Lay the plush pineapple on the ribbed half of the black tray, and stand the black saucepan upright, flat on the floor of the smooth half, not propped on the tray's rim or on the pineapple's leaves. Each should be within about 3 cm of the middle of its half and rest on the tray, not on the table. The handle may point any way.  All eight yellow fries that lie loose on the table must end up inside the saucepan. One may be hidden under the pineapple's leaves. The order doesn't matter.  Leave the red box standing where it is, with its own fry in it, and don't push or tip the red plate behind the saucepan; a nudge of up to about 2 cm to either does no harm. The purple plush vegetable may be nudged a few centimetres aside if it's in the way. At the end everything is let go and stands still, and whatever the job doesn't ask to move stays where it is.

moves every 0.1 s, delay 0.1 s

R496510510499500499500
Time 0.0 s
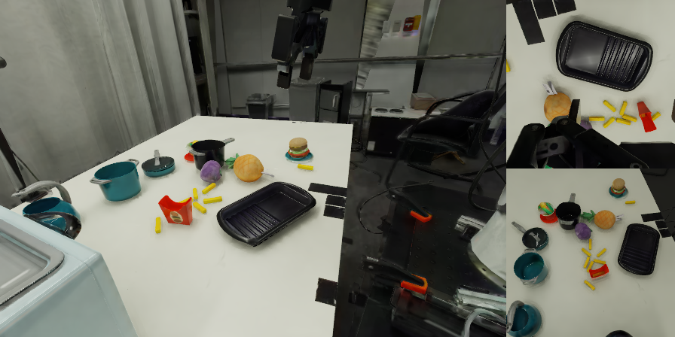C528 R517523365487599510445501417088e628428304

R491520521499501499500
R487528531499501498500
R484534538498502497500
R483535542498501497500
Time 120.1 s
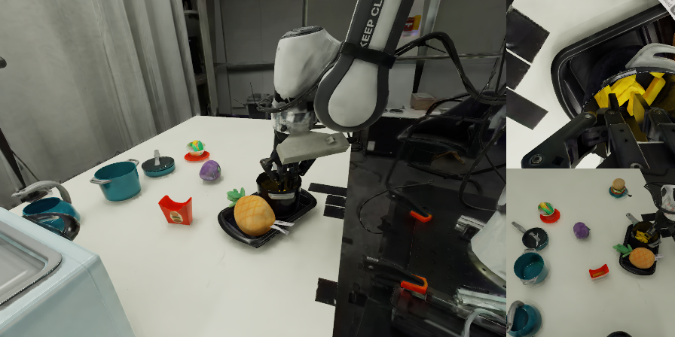C528 R516587380495598517404500472021e574432333

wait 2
R500475500499500500500
R500450500497500500500
R501426499490500497500
R503409498482501495500
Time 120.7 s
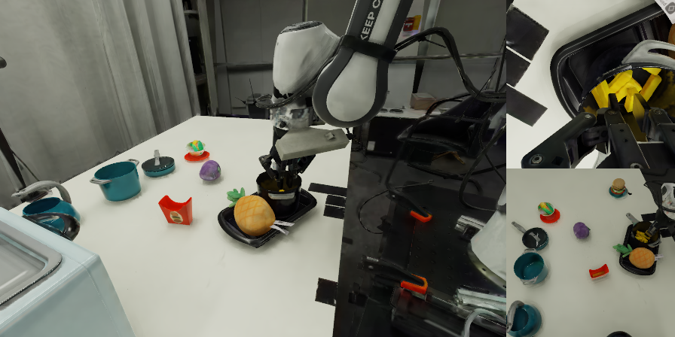C528 R515583380496599516404500472021e578430333

R504426496484500496540
R503447494488499498540
R506471493493499498540
R507489493495500497540
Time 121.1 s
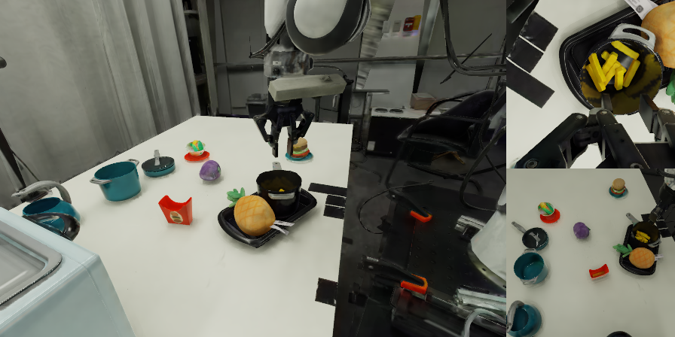C528 R514563381497600503404498472038e595425331

R506495495497500497540
R505496497498500497536
R504496497498500497527
R504496497498500497517
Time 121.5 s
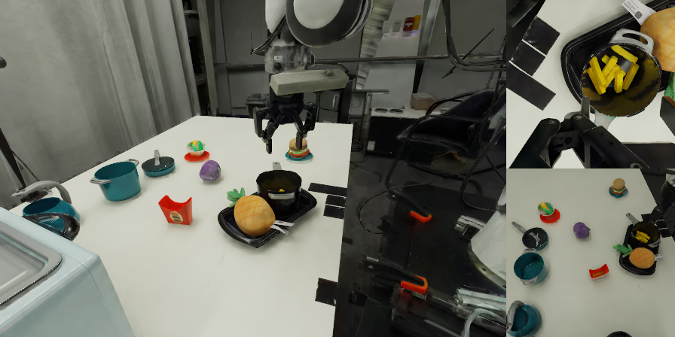C528 R515562380498600501404498472075e597425330

R504496497498500497508
R502495498
R501496499
R500496499
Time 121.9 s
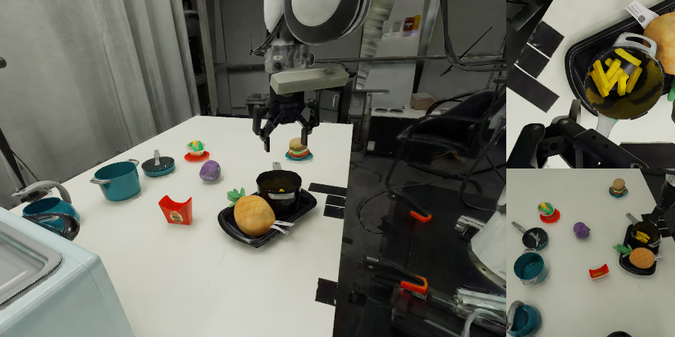C528 R516561380500600500404500472088e597425330

R500498499
hold
hold
hold
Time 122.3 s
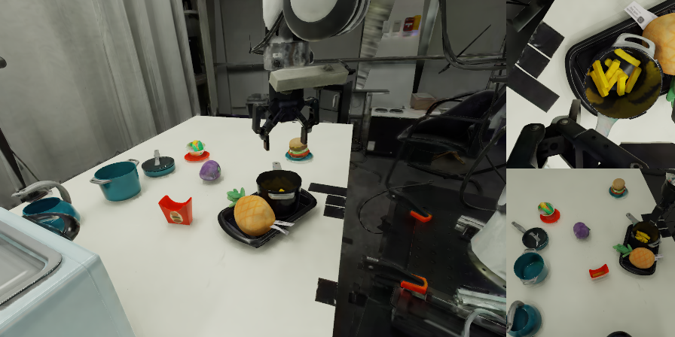C528 R516560379500600500404500472088e597425330

hold
hold
hold
hold
